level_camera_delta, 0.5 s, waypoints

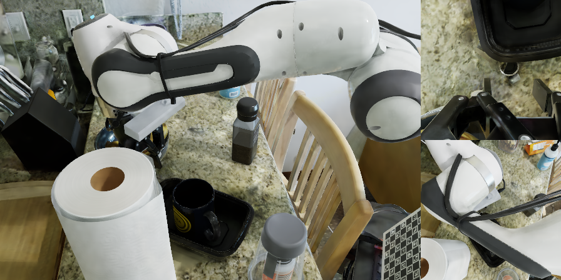R -138 568 578, 21 97 -10, -58 4 -81, 54. Camera 628, 0 63 77, 100 0 0

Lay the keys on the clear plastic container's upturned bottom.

R509538489499497500501
